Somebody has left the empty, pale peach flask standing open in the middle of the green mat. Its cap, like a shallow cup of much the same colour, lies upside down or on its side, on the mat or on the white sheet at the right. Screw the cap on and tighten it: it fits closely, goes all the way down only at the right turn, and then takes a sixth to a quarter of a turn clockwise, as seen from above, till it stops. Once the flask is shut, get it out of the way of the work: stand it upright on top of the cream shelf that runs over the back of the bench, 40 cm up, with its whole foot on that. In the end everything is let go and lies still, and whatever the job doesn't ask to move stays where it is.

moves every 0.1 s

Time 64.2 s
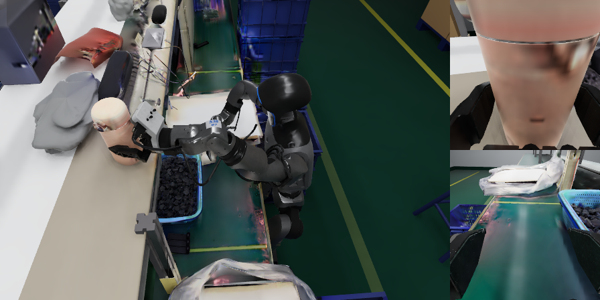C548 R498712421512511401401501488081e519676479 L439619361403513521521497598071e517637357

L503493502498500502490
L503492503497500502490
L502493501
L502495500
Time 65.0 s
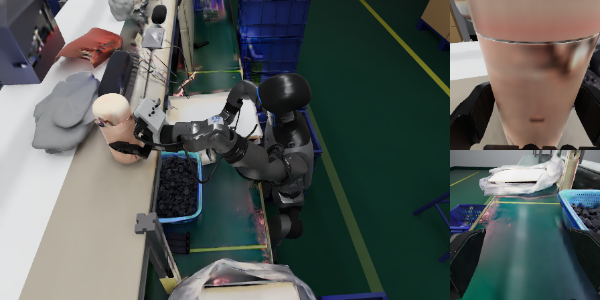C548 R498712421512511401401501488081e519676479 L440617361403512520520501598071e517637357

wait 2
L500503501
L500505500
L500505502
L501503502
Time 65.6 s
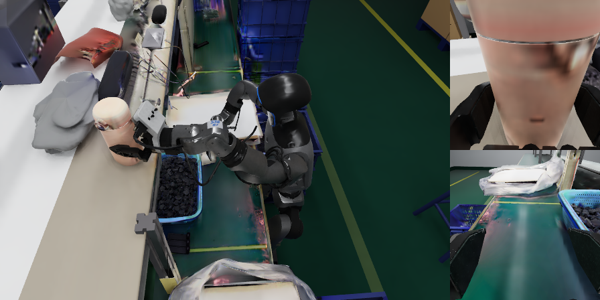C548 R498712421512511401401501488081e519676479 L440619361403513520520500598071e517639356

L501502502
L501502503
L502500501
L502501500
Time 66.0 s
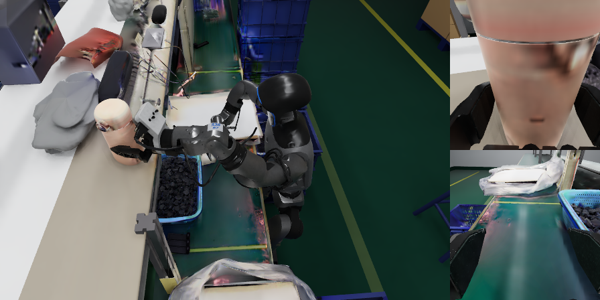C548 R498712421512511401401501488081e519676479 L440621362403513520521501598071e516641353

L501501500
L501502500
L501502500
L501502501
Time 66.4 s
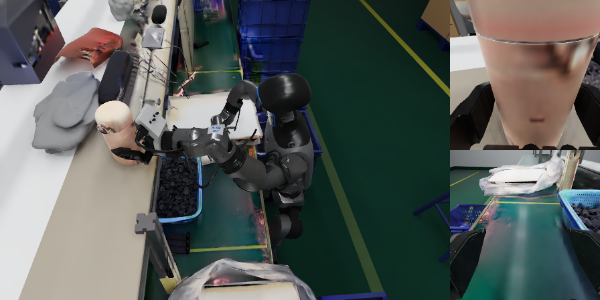C548 R498712421512511401401501488081e519676479 L440622361403513520520501598071e516642352

L501501501
L501503500
L501504500
L500504500
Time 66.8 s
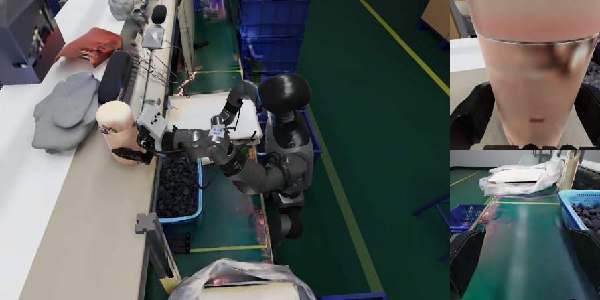C548 R498712421512511401401501488081e519676479 L440622361403511520520501598071e516644350

L500504500
L500504499501500499514
L500504500501500499512
L500503500501500499511
